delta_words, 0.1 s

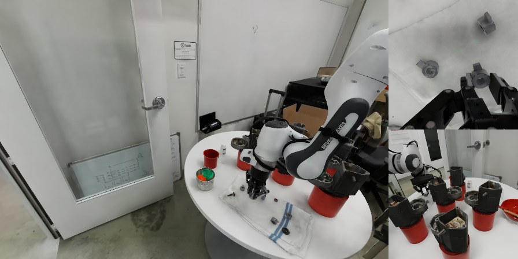R 260 560 475, -5 100 -1, 26 1 -97, 23. Camera 607, 1 46 89, 100 -2 0

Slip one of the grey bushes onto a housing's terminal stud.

R right 27 up 41 away 18 tipaway 4 cw 1 tipright 14 close 23
